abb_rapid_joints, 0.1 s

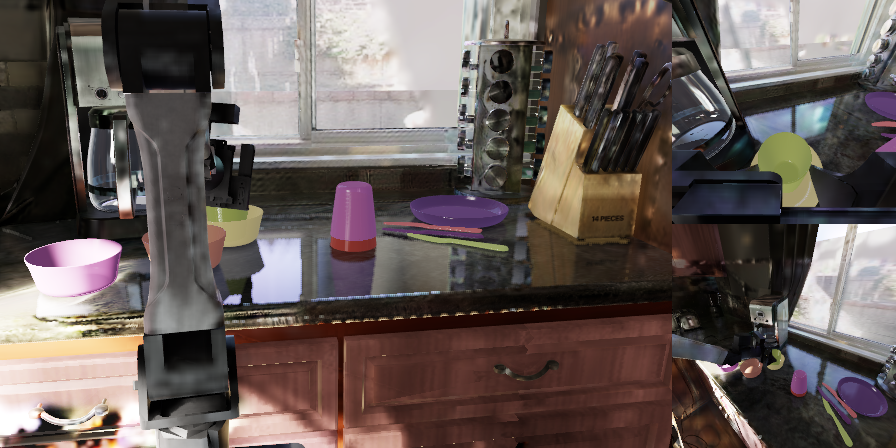R joints 6 97 54 25 20 10, 488 3 67, 93 -24 -29, -27 -96 -6, 74. Camera -456 -73 298, 96 -11 -27, -12 -99 0
MoveAbsJ [6.3,97.0,54.2,25.2,19.8,9.7], vmax, fine, tool0;
g_MoveTo 74.0;

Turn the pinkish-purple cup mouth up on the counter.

MoveAbsJ [7.3,92.9,52.3,23.2,21.0,9.9], vmax, fine, tool0;
g_MoveTo 73.9;
